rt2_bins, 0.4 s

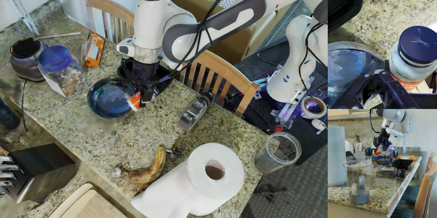R 684 -175 126, 31 18 -93, 17 96 24, 51. Camera 868 250 831, -28 -42 -86, -83 55 0

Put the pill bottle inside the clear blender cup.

0 100 160 127 136 164 118 224
